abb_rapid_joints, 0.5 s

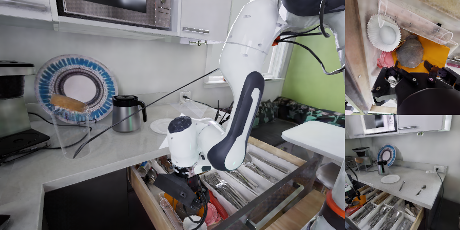R joints 14 23 17 -144 -52 153 148, 346 209 -121, 6 -24 -97, 94 35 -3, 87. Camera -35 529 382, 82 -48 -32, -49 -87 4
MoveAbsJ [13.6,23.0,17.2,-143.9,-52.2,152.9,148.0], vmax, fine, tool0;
g_MoveTo 87.2;

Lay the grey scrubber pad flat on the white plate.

MoveAbsJ [18.4,24.3,12.2,-146.4,-54.0,156.6,150.6], vmax, fine, tool0;
g_MoveTo 87.6;
